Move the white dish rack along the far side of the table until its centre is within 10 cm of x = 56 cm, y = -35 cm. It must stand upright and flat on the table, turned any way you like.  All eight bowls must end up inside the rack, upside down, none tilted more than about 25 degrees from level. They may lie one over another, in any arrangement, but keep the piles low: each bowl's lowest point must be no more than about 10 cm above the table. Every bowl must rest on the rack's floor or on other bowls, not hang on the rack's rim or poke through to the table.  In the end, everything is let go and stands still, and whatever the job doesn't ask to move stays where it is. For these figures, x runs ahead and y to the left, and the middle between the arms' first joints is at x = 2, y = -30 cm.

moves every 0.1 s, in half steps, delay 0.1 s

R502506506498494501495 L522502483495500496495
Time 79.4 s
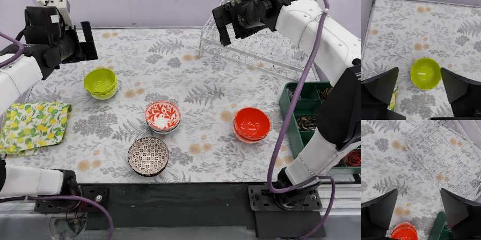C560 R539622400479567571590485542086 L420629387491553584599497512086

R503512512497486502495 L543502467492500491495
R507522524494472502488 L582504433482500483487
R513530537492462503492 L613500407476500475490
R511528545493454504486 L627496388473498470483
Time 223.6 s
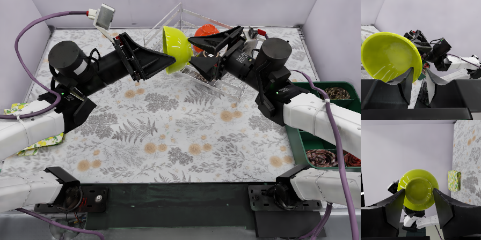C560 R505602363426498567497600500057 L495595349587481546525435428026

R530518523502500477490 L435492496503490505511
R529526543509498456490 L407494483499488510508
R513536559516496434490 L382514478491478530506
R497548567520494422490 L372542478482470546500
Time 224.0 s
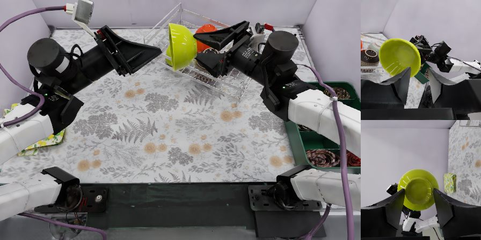C560 R509600367428502569505600503057 L484590350582479554531438428037

R491572569516492412490 L382566485472468555500
R494586569515494408490 L390568490469468557500
R498588569516496405490 L421570490469478547500
R500584568517496404490 L446574491471488536500
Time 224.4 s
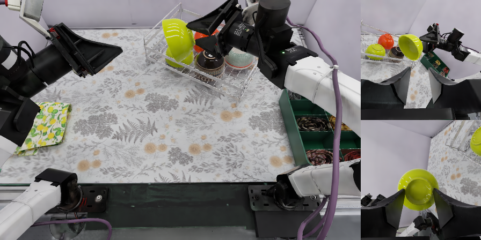C560 R507601378430519569539591515057 L463588348570495571557446439037

R502582568519498403490 L475566488477498523500
R502580568519498403490 L490544485485504513500
R508580569519498403490 L500520486493506507500
R512578572519500403490 L501506487498506504500
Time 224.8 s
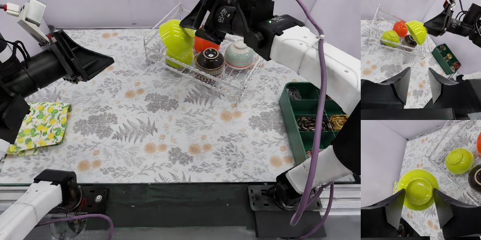C560 R504606389441536572571566525057 L458596348566511574566446448037

R515574572519500403490 L502500489
R516572571519500403490 L502498489
R512576579520500407490 L502498492
R507580587519500413490 L501498494
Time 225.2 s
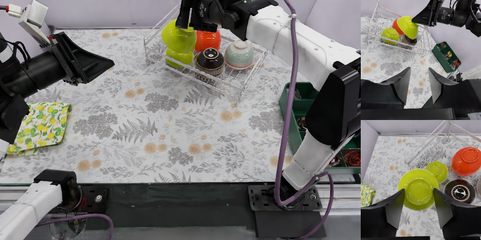C560 R502612400458548577590530531057 L458597347567512573566446448037

R501586584510502433490
R495586578505502453490
R499572556499502469490
R501552540499500481490
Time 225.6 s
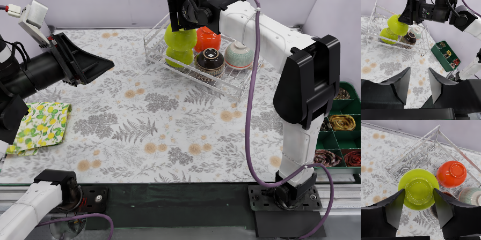C560 R499622413471552580595503532057 L458597347568512572566447446037

R504530524500500486490
R507518514501500490490
R509514511499500491490
R508520509499500491490
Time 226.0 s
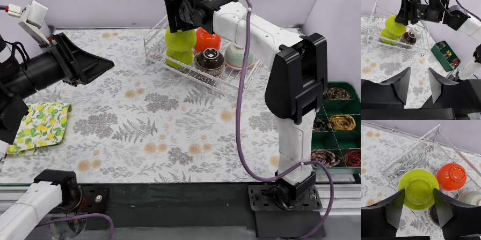C560 R498625415473553581595499532057 L458597347568512572566447446037

R508522509499500491490
R510524508498500489490
R507522507497500492490
R506518506498500494490
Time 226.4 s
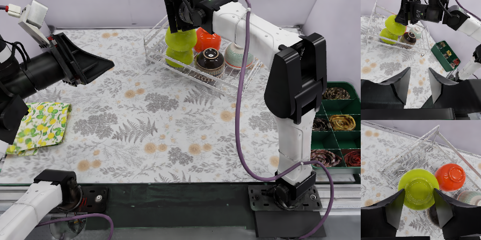C560 R499625416474553581595497532057 L458597347568512572566447446037

R503510501
hold
hold
hold
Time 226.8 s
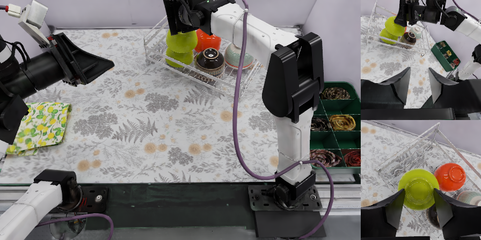C560 R499627416475554580594495532057 L458597347568512572566447446037

hold
R496516508494500499490
R491530518488500496490
R485558527482500495490
R481588529477500491490
R490606517476500492490
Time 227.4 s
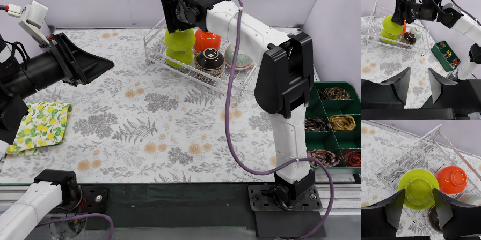C560 R497630420476556579594495532057 L458597347568512572566447446037

R496602508479500495490
R502576499487500499490
R502548499493500504490
R502532499496500505490
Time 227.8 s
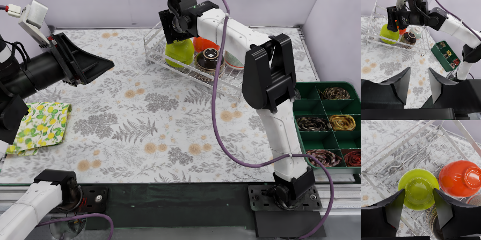C560 R496644421479564574594492533057 L458597347568512572566447446037

R500520500497500507490
R499510503499500506490
R499510503499500506490
R499510503499500506517
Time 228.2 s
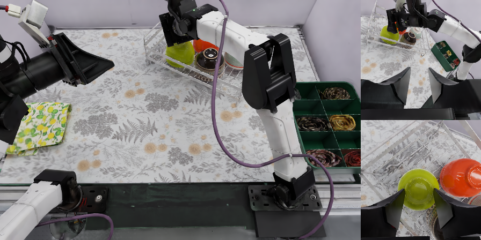C560 R496646421480565574594492533057 L458597347568512572566447446037

R499510503499500506517
R500510500497500507517
R503510498
R502508496
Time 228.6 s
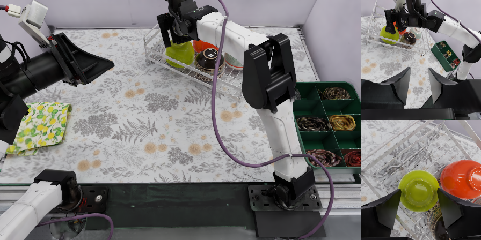C560 R496646422478564574594493533073 L458597347568512572566447446037

hold
R498498497
R500476493
R503456491
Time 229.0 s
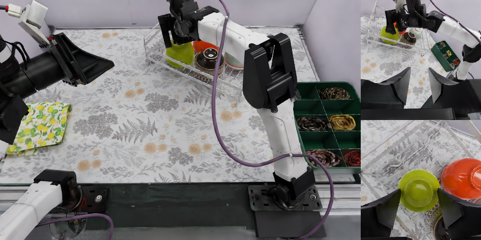C560 R496647422478564573594495533074 L458597347568512572566447446037

R518416469506500501500
R529376449511500502500
R537352437515500504500
R538340434518500505500
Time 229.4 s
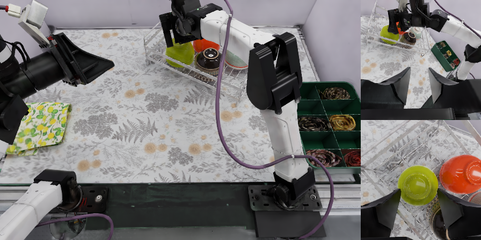C560 R498642418477564573594496533074 L458597347568512572566447446037

R529376449514500503500
R523430458506500498500
R515486473497500492500
R512516478492500488500
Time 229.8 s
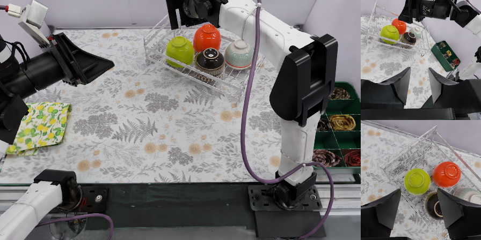C560 R501619413473554580594499533074 L458597347568512572566447446037

R508516483493500490500
R507510486496500491500
R507508488497500492500
R507506488497500492500
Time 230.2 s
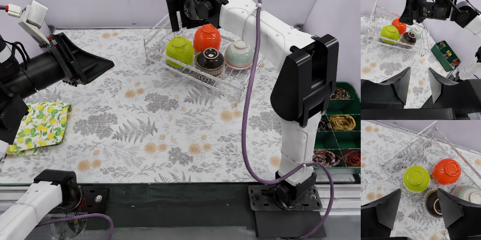C560 R502621412474556578594498533074 L458597347568512572566447446037

R506502491499500491500
R506498494500502493500
R505496497
R502492499
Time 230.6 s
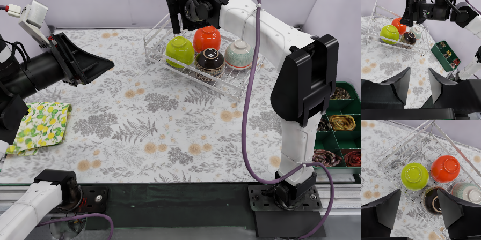C560 R504623411477559577595496532074 L458597347568512572566447446037

R497490499
R496490501
R496490501
R497490502
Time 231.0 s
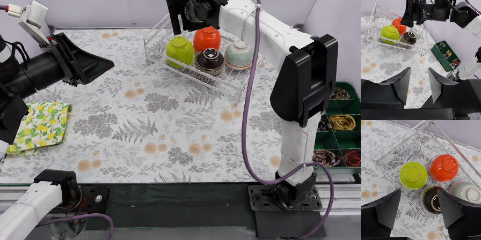C560 R504623410478559578595494532074 L458597347568512572566447446037

R498490501
R498490501
R498490501
R498490501
R498490501
R498490501
R498490501
R498492501
R498494501
R498496501
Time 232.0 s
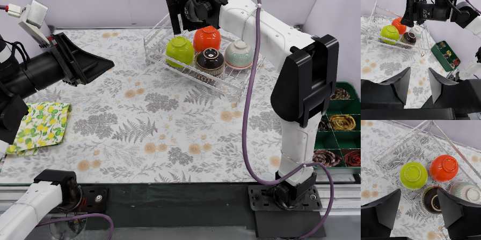C560 R504622410478559578595494532074 L458597347568512572566447446037

R498496504
R498498504
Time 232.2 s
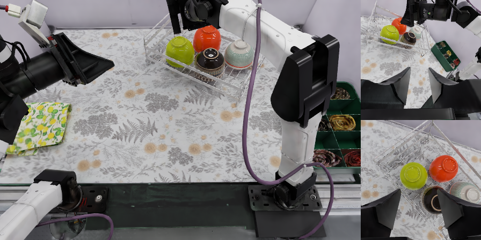C560 R504622410477558578595494532074 L458597347568512572566447446037

done
